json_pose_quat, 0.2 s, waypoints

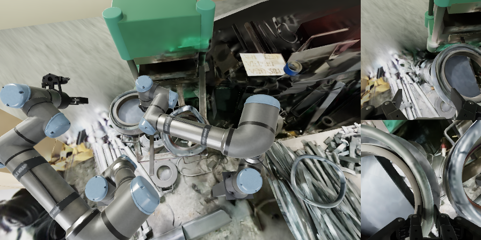R 394 126 237, 3 8 -100, -49 -87 -8, 25. L 377 446 436, 49 1 -87, 1 -100 -1, 87. Camera -85 -47 1090, 46 0 -89, -4 -100 -2
{"right": {"position": [0.394, 0.126, 0.237], "rotation": [0.044, -0.966, 0.256, -0.001], "gripper": 0.025}, "left": {"position": [0.377, 0.446, 0.436], "rotation": [0.006, -0.967, -0.001, -0.256], "gripper": 0.087}}

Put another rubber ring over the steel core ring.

{"right": {"position": [0.393, 0.125, 0.234], "gripper": 0.041}, "left": {"gripper": 0.088}}
